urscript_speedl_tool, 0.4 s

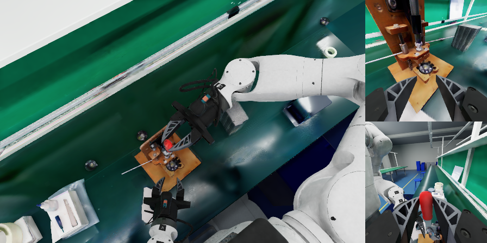R -35 636 163, -74 15 -66, -66 5 75, 26. L -42 897 99, 7 54 84, 100 0 -8, 52. Camera 975, 0 94 33, 100 0 0

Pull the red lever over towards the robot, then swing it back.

speedl(in_tool([0.008, 0.033, -0.002, 0.04, 0.12, 0.37]), a=5) # right
rq_move(188) # right
speedl(in_tool([0.000, 0.000, 0.000, 0.00, 0.00, 0.00]), a=5) # left
rq_move(108) # left
